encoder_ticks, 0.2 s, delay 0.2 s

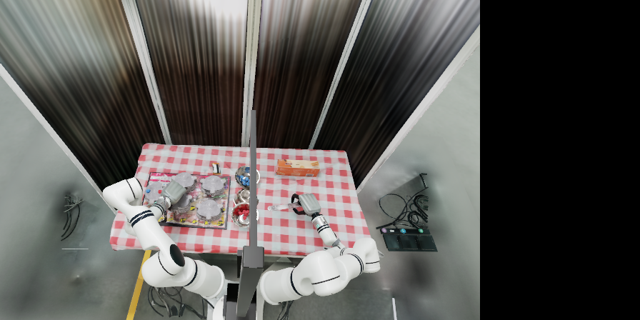R joints 24 -95 12 -59 -98 62 14, 415 -227 74, 7 74 -67, 89 26 38, 24, tips -22 100 109, -39 121 136, -35 88 77, -47 85 61, -66 89 51. L joints -60 -64 34 -109 55 75 28, 372 323 133, -1 -1 -100, 90 -44 0, 93, tips 9 76 135, 22 156 141, 29 86 94, 42 85 73, 60 88 60. Camera -195 20 1352, 56 2 -83, 7 -100 2
2319,969,2186,1372,928,2749,2204,24,-22,100,109,-39,121,136,-35,88,77,-47,85,61,-66,89,51,1368,1318,2439,807,2668,2904,2367,93,9,76,135,22,156,141,29,86,94,42,85,73,60,88,60

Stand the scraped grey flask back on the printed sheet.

2319,969,2186,1372,928,2749,2204,0,-22,99,110,-39,121,136,-35,88,77,-47,85,61,-66,89,51,1433,1235,2435,917,2683,2916,2357,69,9,76,135,22,155,141,29,86,94,42,85,73,60,88,60
